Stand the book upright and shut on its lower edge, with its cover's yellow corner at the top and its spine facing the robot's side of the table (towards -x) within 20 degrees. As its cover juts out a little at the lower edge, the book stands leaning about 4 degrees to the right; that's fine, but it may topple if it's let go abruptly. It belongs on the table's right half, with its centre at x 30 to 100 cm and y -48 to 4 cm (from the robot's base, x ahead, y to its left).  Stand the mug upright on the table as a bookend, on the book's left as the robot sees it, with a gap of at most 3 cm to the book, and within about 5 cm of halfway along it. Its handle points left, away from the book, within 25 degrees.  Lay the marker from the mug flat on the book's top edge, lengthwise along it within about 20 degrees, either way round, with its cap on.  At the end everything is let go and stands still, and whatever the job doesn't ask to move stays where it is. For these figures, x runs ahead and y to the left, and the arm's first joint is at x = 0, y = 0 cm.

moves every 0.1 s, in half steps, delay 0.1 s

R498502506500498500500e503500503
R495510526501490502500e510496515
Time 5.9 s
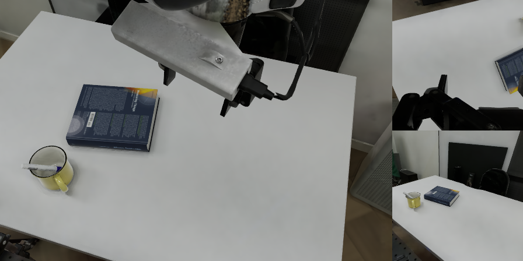C554 R499603337488599503415488551089e430535243

R487522554503480505500e524494534
R478538593507466506500e537490558
R467554632508454509500e548490586
R456570662509444511500e555490615
R443586686509434511500e555496644
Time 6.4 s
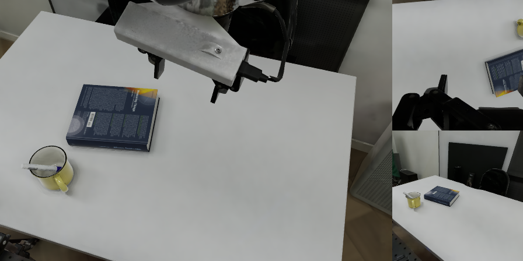C554 R494609348485599503408485536089e433534249

R428602702509428511500e548506669
R411620712510422509500e534518688
R393640715511416505500e514534701
R424604659509440505500e507530652
R409614653510438503500e487544654
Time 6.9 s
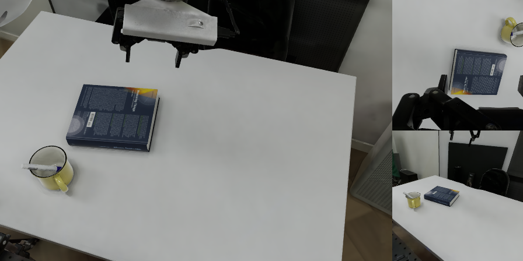C554 R476630382478598500403478490089e439535275

R392626652513430499500e462558657
R360650662516418496500e436574667
R394618626510438494500e444564630
R383638619509436490500e427580633
R377650611512430489500e410594626
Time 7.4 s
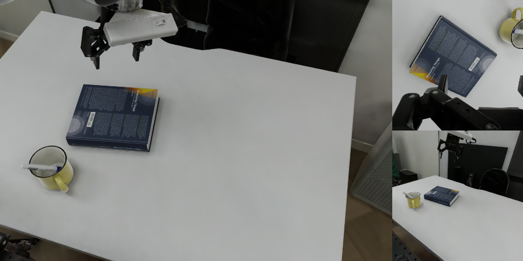C554 R451655405478598496416479450089e432544301

R357668609516418488500e387610620
R341684600515414483500e369626610
R341686586514414481500e361634594
R354676569514418479500e365636572
R374656556514424479500e376630550
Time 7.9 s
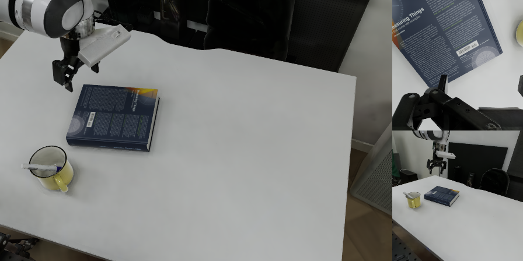C554 R422686418487599494449489415089e413561318

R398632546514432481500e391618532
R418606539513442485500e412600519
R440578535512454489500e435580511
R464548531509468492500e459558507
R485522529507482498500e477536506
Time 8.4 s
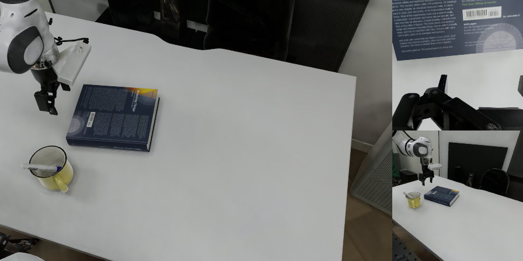C554 R402710421499600497484497401089e395579323

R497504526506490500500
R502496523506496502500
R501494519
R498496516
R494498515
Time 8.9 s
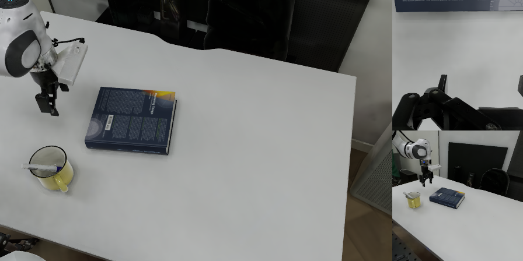C554 R401711423501600499489499401089e392582323

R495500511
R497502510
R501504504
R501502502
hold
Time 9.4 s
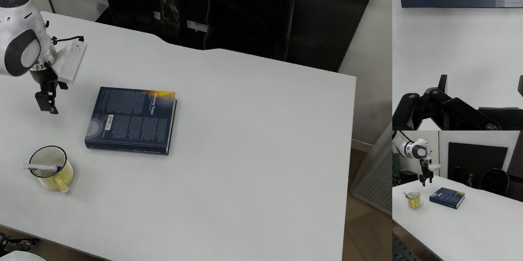C554 R400711424500600500490500401089e392583323

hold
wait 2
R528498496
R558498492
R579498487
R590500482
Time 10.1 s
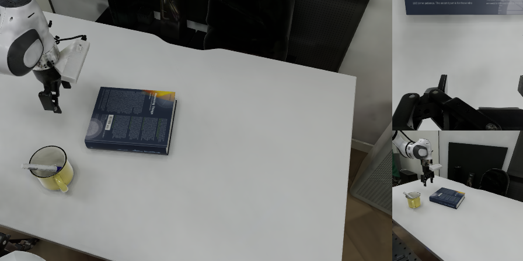C554 R404711425501600501490501400089e392583324

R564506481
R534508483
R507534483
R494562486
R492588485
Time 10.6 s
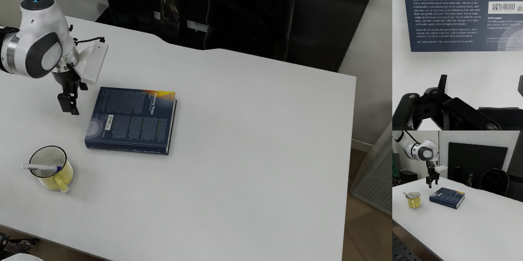C554 R414713424501600500490501401089e395584326

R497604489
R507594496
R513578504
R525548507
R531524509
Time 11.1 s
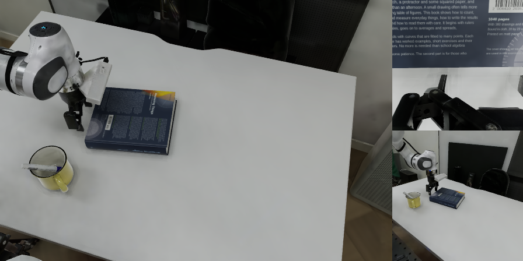C554 R416729421502600500490500401089e395592329

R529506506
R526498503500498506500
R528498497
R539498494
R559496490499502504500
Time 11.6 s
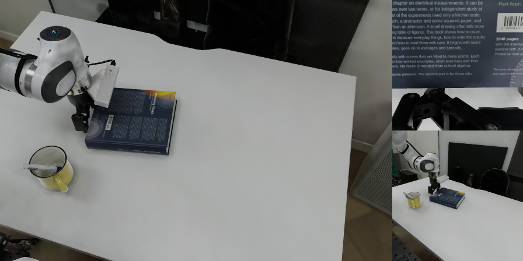C554 R419732422501600500490500401089e397594331

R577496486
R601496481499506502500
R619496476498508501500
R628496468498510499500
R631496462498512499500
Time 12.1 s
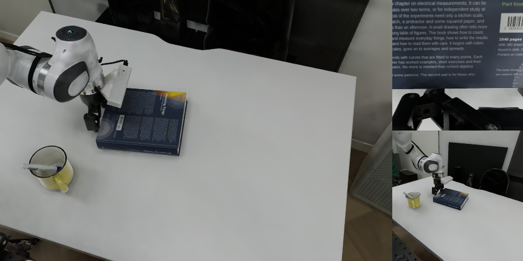C554 R431732422500600501488501401089e402594333

R626494459498512499500
R623492456498510501500
R619492453498510501500
R617490452498510501500
R616488450498510501500
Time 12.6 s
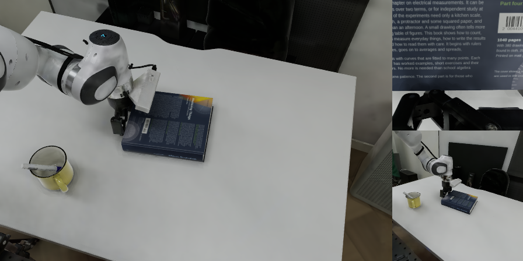C554 R448733419500600500483500401089e410594336

R617488448498510501500
R615488445499510502500
R616488443499510502500
R614488443500510500500
R612488442498508499500
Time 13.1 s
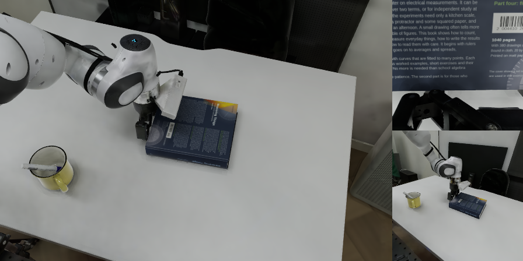C554 R466733415500600501479501402089e418593337

R611488440498508499500
R611488440498508501500
R610488442499508502500
R611488440499508502500
R611488438499508502500
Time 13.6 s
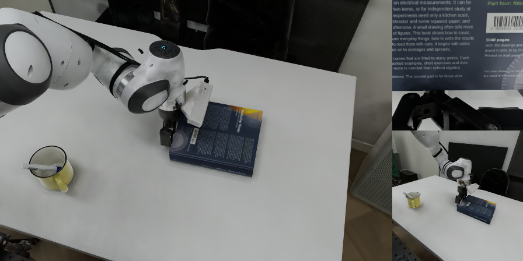C554 R484733409501600500476501403089e426593338

R607488439499508502500
R606488441498508501500
R604488440498506501500
R604490440498506501500
R604492440498506501500
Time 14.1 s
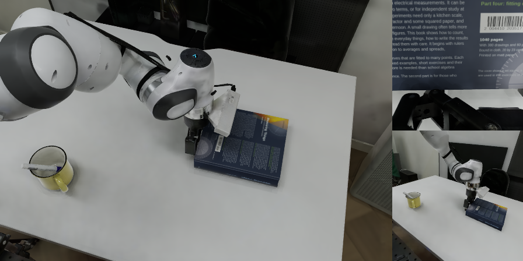C554 R501732402501600501473501404089e435593338

R606492441499506502500
R606494441499506502500
R608494441
R609496444
R609498446
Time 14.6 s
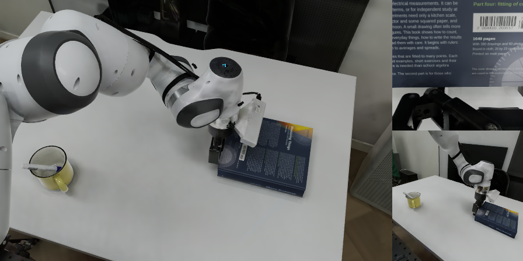C554 R517731393501600501472501404089e443593338

R609500446
R611500446
R611500446
R611500444
R612502442
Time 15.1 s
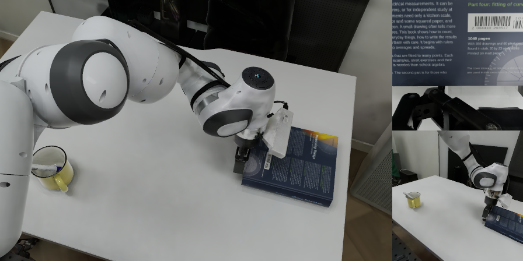C554 R533731386501600501471501404089e453595336

R612502442
R612500442
R614500443
R612500442
R591502451
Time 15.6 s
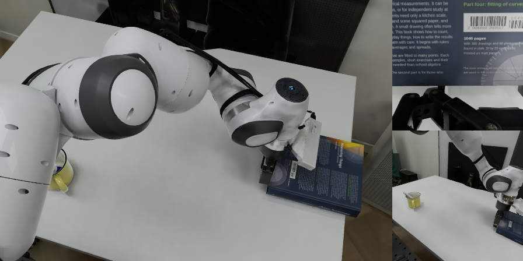C554 R550731378500600502471502404089e462598334

R569500461
R526498480
R491494493494500500500
R466492503494500500500e487476501
R445490509494500500500e476466504
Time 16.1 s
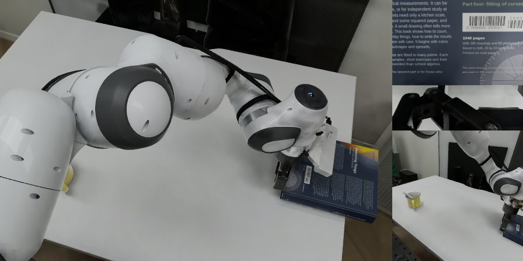C554 R557731375500600502471502404089e467600332

R433480510495504503500
R424468510496508505500
R435420502499520512500
R449374496501530519500
R465352484503538526500
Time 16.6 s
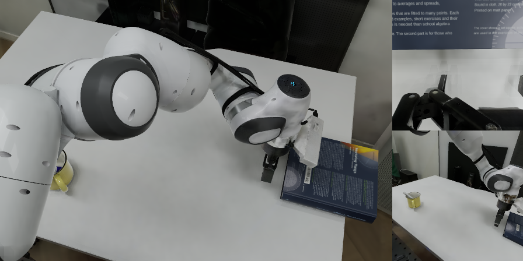C554 R549728380500600501468501405089e462597333

R472344473503542532500
R482376462505546535500
R490414454504548537500
R501454446504550537500
R509478446504550537500
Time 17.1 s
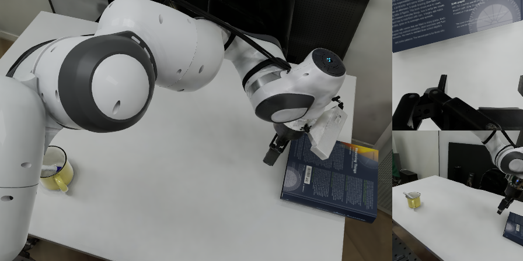C554 R550707378487599507446498416089e464584328

R515488454506552537500
R518490466508552538500
R524488474509550536500
R528490475507550535500
R530494475507550535500
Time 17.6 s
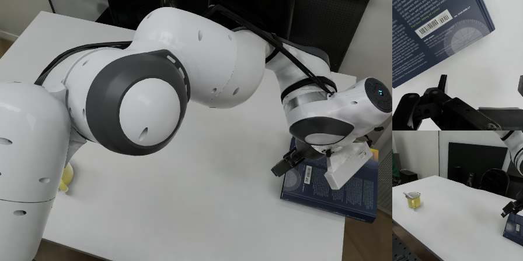C554 R555705368472595517424489435089e474584322

R532496476507550535500
R521498485504536528500
R518498487503534526500
R515496492503532526500
R514494494504530524500
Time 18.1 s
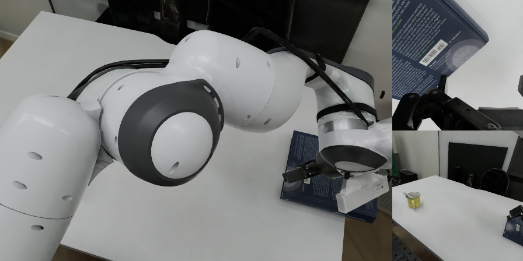C554 R561705363464589529413479455089e484587317

R510494494503522519500
R510494494501520517500
R507494496501520517500
R507494496501520519500
R508494494503520519500
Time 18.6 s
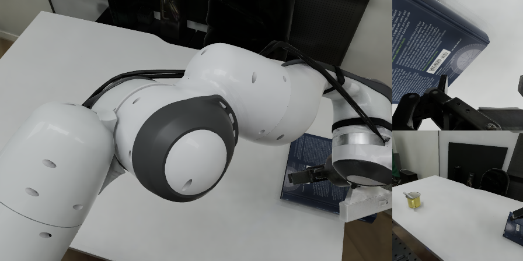C554 R564705361462586535410473466089e488589314

R509494492503520519500
R509494492501518517500
R503494497502512515500
R498492501501508511500
R495492505501504511500
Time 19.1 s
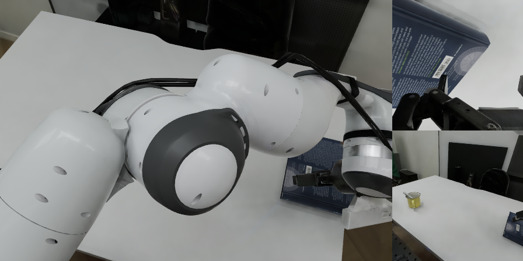C554 R567705359460583539409469474089e490590311

R494492507500504508500
R495492505500504508500
R496494501500504506500
R497496497
R499498496
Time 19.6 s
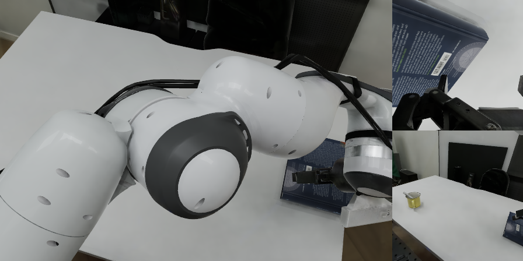C554 R566704360459581541409466476089e491591311

R499500496
hold
hold
hold
hold
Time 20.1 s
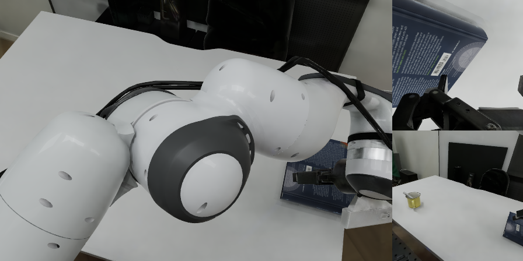C554 R566704360458581542409465476089e492591310

R510500488500512508500
R523498477501526517500
R536498469504538524500
R547498466509544526500
R550498469511548526500
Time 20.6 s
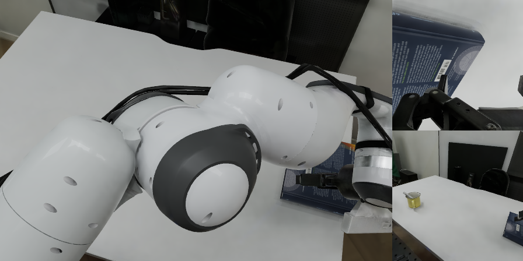C554 R568703356457578545410458487089e494592307

R549498472511550528500
R546498476511550528500
R547498480511550528500
R547498480511548528500
R547500480511548528500
